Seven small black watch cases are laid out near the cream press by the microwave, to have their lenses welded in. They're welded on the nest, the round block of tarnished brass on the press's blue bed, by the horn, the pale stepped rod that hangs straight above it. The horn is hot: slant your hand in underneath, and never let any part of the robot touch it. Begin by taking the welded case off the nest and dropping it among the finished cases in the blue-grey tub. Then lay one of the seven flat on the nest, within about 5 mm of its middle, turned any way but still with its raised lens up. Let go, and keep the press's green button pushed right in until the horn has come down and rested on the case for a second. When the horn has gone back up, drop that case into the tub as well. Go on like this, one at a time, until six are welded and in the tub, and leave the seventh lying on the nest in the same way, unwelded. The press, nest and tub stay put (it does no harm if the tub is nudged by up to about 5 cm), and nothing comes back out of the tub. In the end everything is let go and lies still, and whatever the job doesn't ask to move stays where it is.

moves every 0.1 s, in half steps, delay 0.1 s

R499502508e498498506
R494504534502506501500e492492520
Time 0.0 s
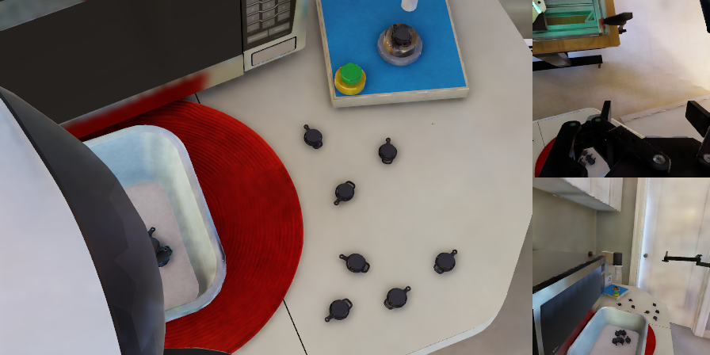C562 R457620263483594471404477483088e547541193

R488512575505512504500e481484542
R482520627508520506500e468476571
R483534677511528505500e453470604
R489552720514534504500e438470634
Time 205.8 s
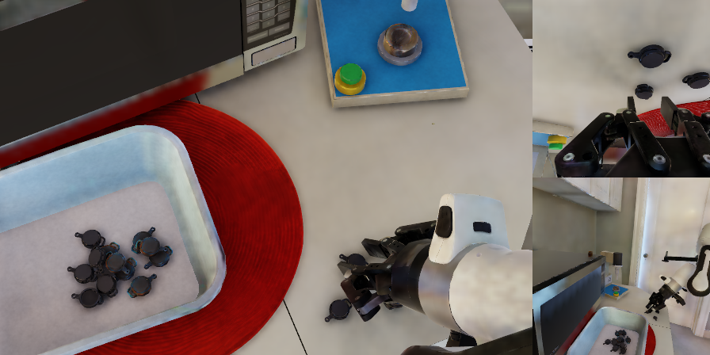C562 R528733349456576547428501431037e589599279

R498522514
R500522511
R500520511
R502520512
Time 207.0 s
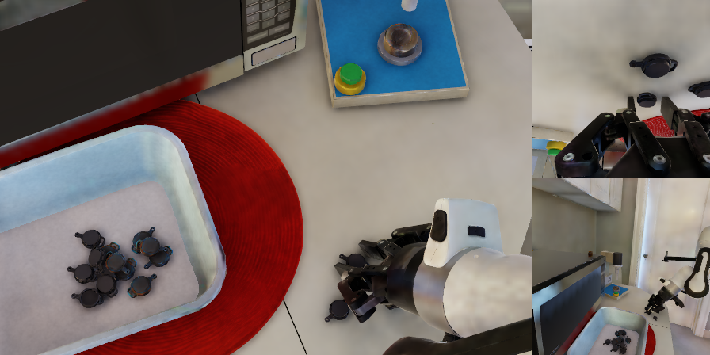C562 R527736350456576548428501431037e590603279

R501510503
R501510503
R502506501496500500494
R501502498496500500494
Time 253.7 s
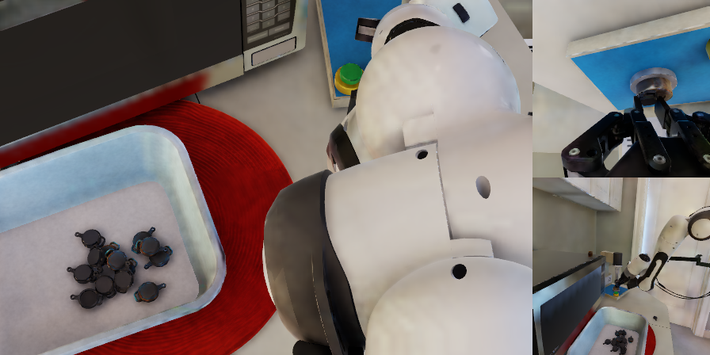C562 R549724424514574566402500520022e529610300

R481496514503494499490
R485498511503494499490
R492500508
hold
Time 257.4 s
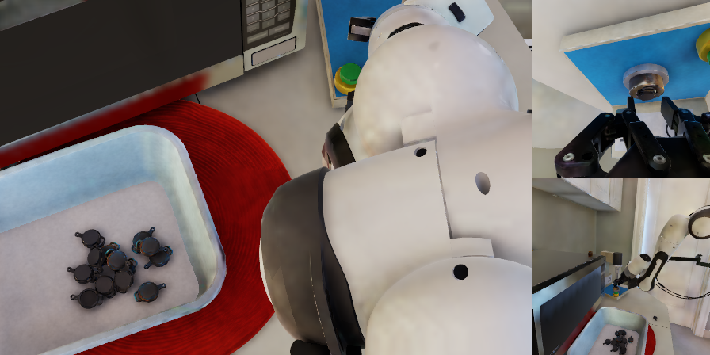C562 R546722423512573567401500517037e529608300

R457466432480482502463
R443478440478474502463
R453488457481476503466
R463494469482478501476
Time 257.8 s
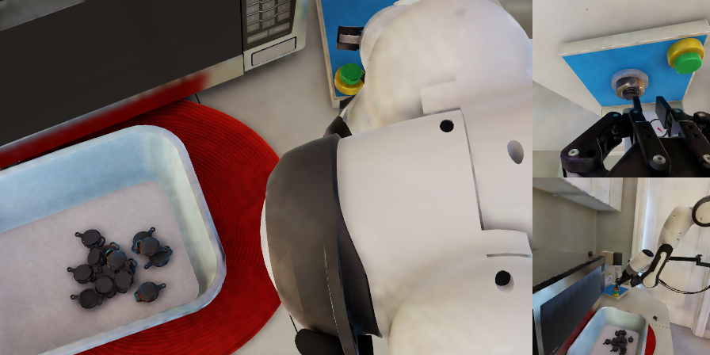C562 R540718416506577563400500509020e530599298

R469500476483478499485
R471502481483478499495
R479498487487484499500
R486496492490486498500
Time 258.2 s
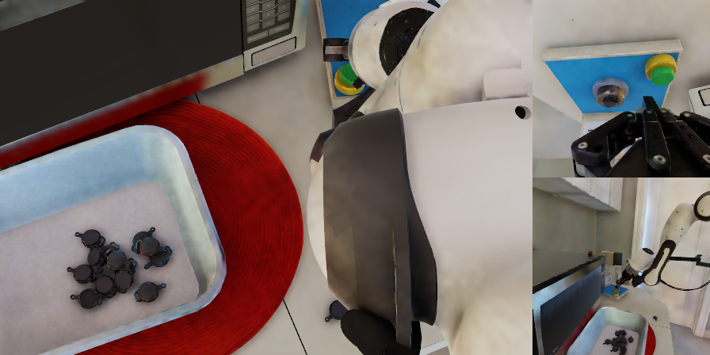C562 R533719413499581559400500498000e536595298

R492494494490488498500
R490496494488488497500
R491496496488488497500
R496494498491490496500
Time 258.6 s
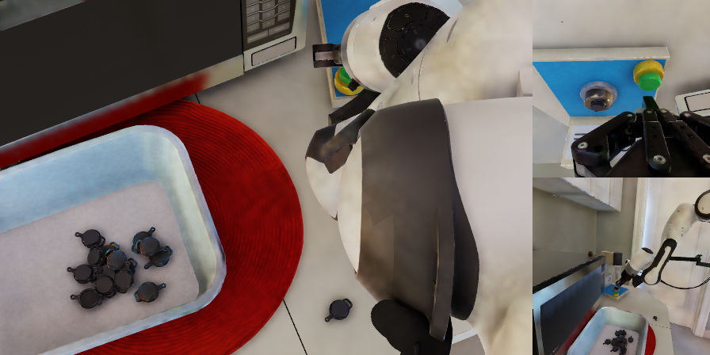C562 R530720412495582556400499492000e539595297

R497494501491490496500
R503492503493494497500
R508492506494496498500
R514490508
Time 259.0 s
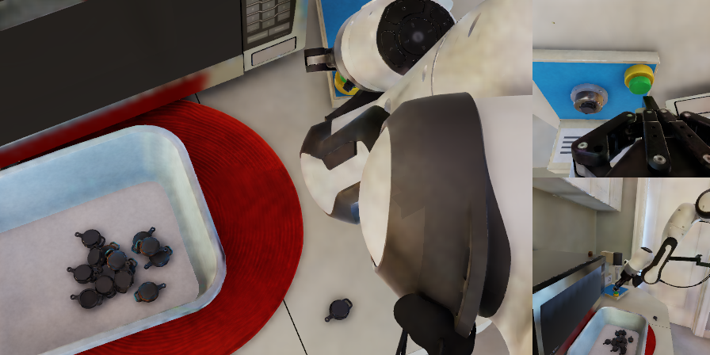C562 R527721411492584554401499487000e542594297

R516490509
R517492507
R516492509
R516490509
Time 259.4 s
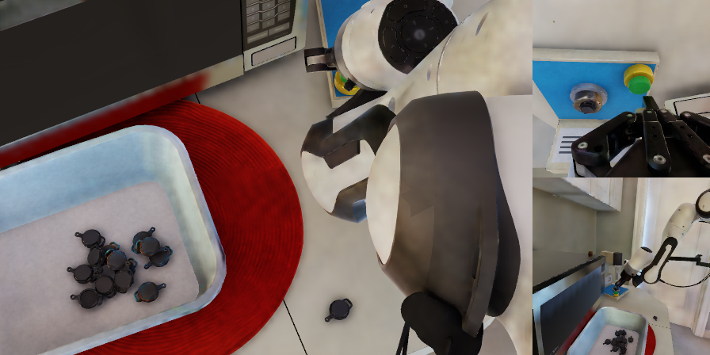C562 R527720411492584553401499486000e543594297

R512492507
R505496504
hold
R494504498
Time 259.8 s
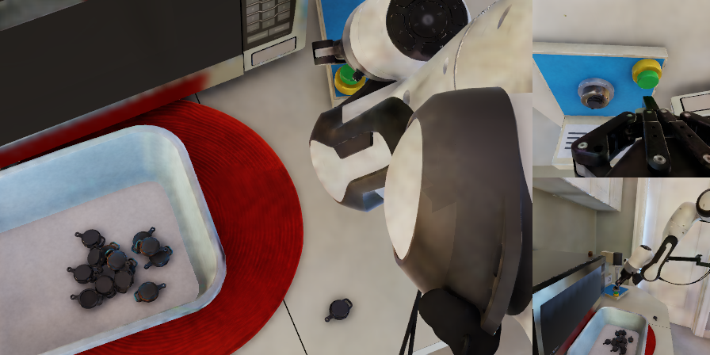C562 R530719412493585553401501486000e544594297

R496504498
R498504499
R498504499
R498504499
R498504499
R498504499
R498504499
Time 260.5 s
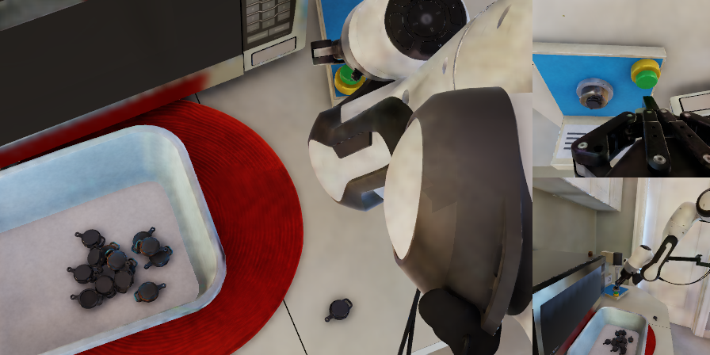C562 R529719412493585552401500486000e544594297

R498504499
hold
hold
hold
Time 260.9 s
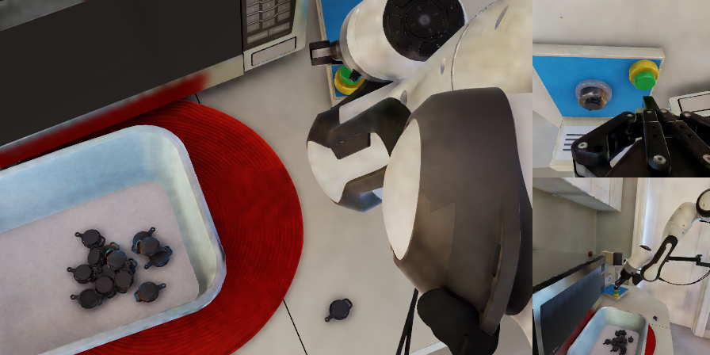C562 R529719411493585552401500487000e544594297

hold
hold
hold
hold
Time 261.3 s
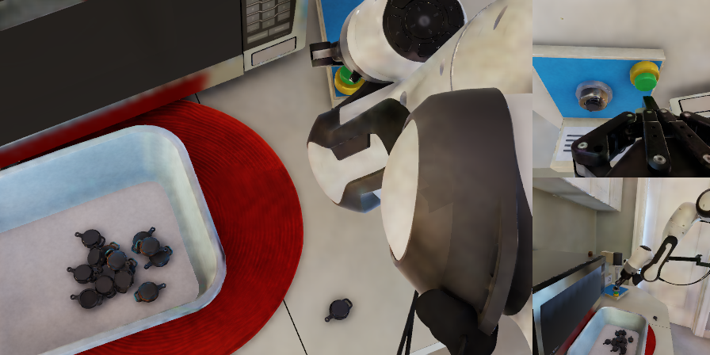C562 R529720411493585552401500487000e544594297

hold
R500512504
R500524506
R501530509
R500532511
R499528513
R499522513
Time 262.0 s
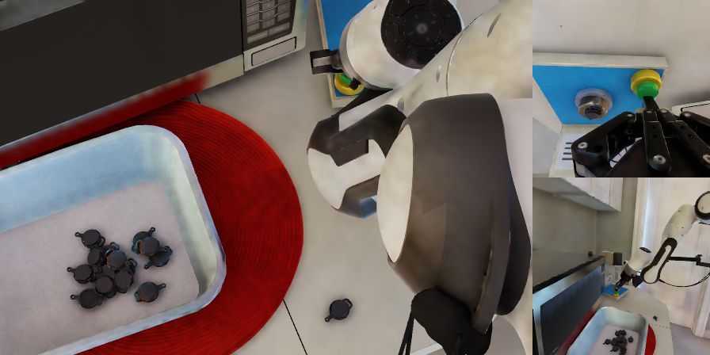C562 R529723411493586551401500487000e544596297

R498518514
R497518512
R499524508
R498528506
